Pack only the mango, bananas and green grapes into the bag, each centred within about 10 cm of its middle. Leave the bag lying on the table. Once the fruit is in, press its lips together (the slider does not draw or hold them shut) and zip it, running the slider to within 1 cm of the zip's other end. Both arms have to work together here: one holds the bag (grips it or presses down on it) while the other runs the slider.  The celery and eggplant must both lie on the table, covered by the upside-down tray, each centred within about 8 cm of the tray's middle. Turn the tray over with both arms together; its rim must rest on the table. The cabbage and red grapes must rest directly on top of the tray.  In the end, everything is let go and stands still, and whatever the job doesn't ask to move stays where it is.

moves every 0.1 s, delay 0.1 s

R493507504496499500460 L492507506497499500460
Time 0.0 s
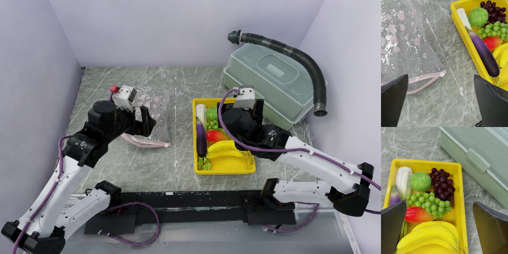C559 R544664371502531595599486502089 L464668364542542580591480463088

R486514508492498499460 L484515513494498501460
R479522513487496499460 L476523520491497501460
R475522516485495501460 L475529521490499502460
R472518516485495503460 L479532519489503502460
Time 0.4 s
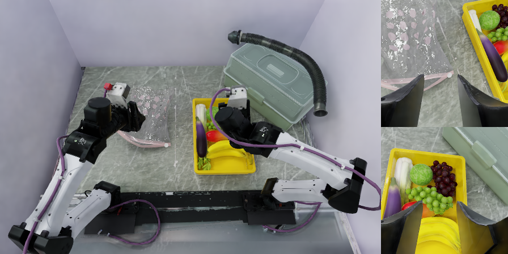C559 R540673373502542591598480507031 L455673369534548581594478473031

R470513515486495506469 L480529518490504501469
R468514515486495505490 L480526519491505500491
R469516516485495505500 L480524519492504500500
R469517516485495504500 L479524521492504500500
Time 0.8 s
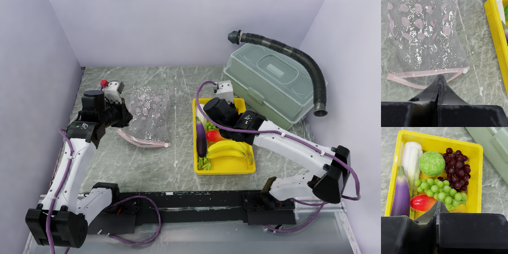C559 R533680377499554584597481513000 L447683375531558575595475479000

R469516516485495505500 L479521522493504500500
R468516516485494505500 L478518524494503500500
R469516516485494504500 L477514527495503501500
R469516516485495504500 L477510530496503501500
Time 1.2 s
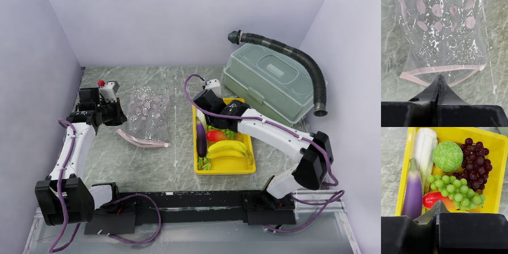C559 R524689382496569572596484521000 L437696380529570565595472487000

R469516516485494503500 L476510531497503501500
R469517516485494503500 L474512530496502501500
R470517516485494502500 L474514528495502501500
R470517516484494502500 L474514529495501501500
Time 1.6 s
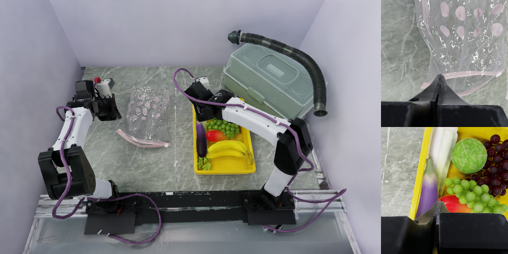C559 R516697387493580559595488527000 L428704388527577558596472492000

R470518516484493501500 L474516528494501501500
R470519516483493501500 L473517526493501500500
R474518513484493501500 L474516523493500501500
R477517511485494501500 L479511517495501501500
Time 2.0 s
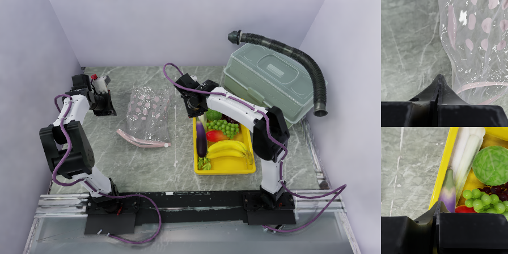C559 R507705392492588547594492532000 L421710395526581552596472496000

R481513508486494500500 L486506511497501501500
R484509507488495500500 L489501507498501501500
R486506506490495501500 L490499507
R491504503492496500500 L491499506499501501500
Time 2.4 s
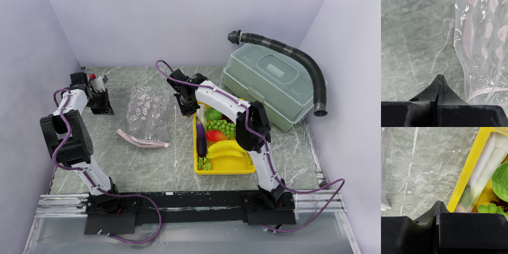C559 R500712395490594533593496537000 L416714399526584549596472498000

R495501502494497500500 L492499505
R495499503496497500500 L495497503
R495499504496497501500 L496496502
R495499505496497501500 L496495502
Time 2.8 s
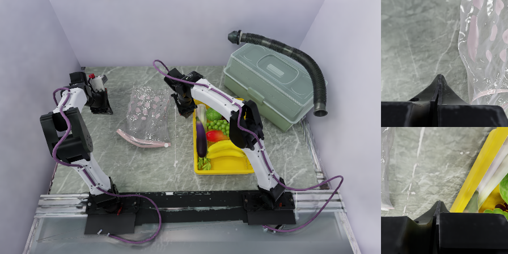C559 R498713395491596528592498539000 L416716400526584548596472499000

R495501506496497501500 L496495502
R496501505496498500500 L496494502
R497499503497498500500 L496495502
R499497502 L498498501
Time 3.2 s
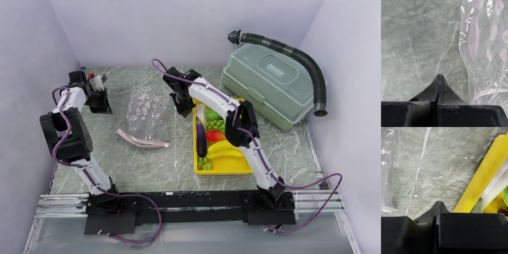C559 R496715397490596524592499540000 L415714400525584548596473498000

R501495501
R500494502 L501502499
R499493503
R499493504
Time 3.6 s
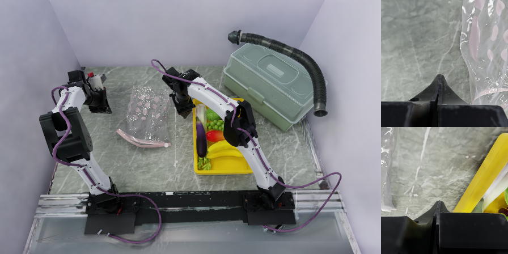C559 R496715396491597523591499541000 L414714400525584548596473497000

R499495504
R501498502
hold
R500502499
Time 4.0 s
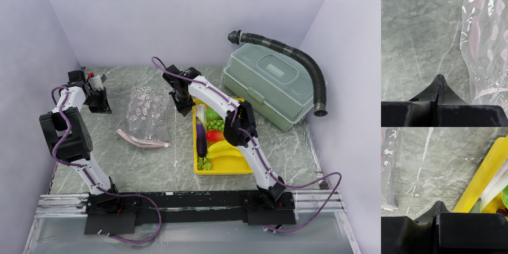C559 R496714397489597524591500541000 L414714400525584548596473497000

hold
hold
hold
hold
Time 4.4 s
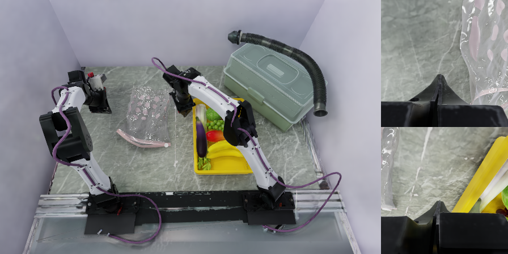C559 R496714397490597523591500541000 L414714400525584548596473497000

hold
R497514499 L500514500
R495528498 L498529499
R495534497 L498535499
R495534499 L499541497
R491529502503501503500 L500538500
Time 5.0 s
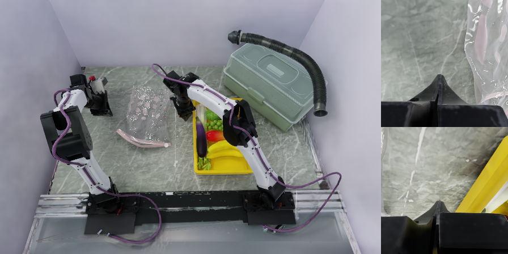C559 R498724396493598520591498541000 L414722399526585546596472498000

R489523503504501504500 L501529503
R490520502503501503500 L501523503
R488511502503501503500 L503514503
R487507501502501502500 L505508502
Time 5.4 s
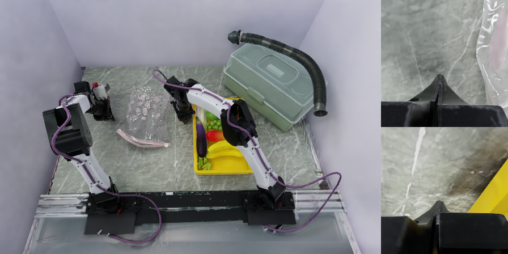C559 R496729397491597522591499541000 L414729399525585547596472498000

R486507498 L510505500
R483506498 L513505499
R476502499503501502500 L521505497
R471499499504501502500 L527503497
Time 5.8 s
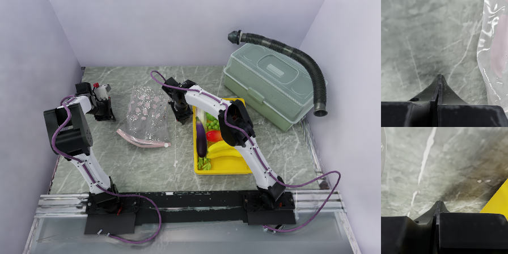C559 R493731398490597523591500542000 L416730400526584548596472497000

R474497497506501502500 L526501497
R477498498507502502500 L521498498
R478497498507502504500 L520493497
R476494498507502506500 L521489496
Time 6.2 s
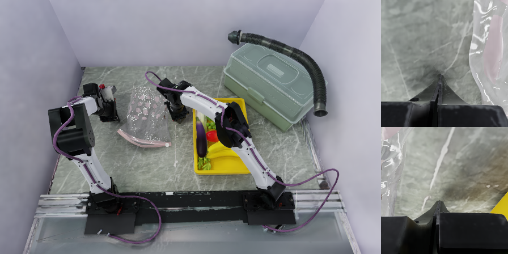C559 R490731398492596527591495541000 L419732400522585547597476498000

R475486497507501507500 L522480496500500496500
R473477497507500508500 L524473495500501495500
R470469496507500510500 L525467495500501495500
R467461496508500511500 L526461496500501495500
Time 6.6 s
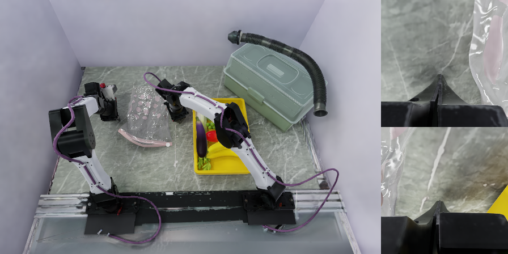C559 R491730398495595529591492541000 L420729400520586548597478498000

R463458498510500513500 L528464496500501495500
R464459498511500512500 L528470495499501495500
R473469500510500510500 L522480494499499496500
R479472504510501509500 L517486495500498497500
